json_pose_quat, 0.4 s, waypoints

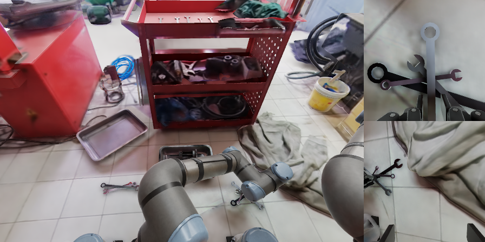R 223 -717 271, 0 38 -93, 0 -93 -38, 88. L 243 -381 36, 11 9 -99, 72 -70 2, 26. Camera -106 -15 959, 69 -3 -73, -3 -100 1
{"right": {"position": [0.223, -0.717, 0.271], "rotation": [0.193, -0.981, 0.002, -0.001], "gripper": 0.088}, "left": {"position": [0.243, -0.381, 0.036], "rotation": [0.020, -0.918, -0.390, -0.068], "gripper": 0.026}}

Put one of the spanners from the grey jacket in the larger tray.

{"right": {"rotation": [0.194, -0.981, 0.002, 0.000]}, "left": {"position": [0.243, -0.380, 0.027], "rotation": [0.021, -0.919, -0.388, -0.069], "gripper": 0.025}}
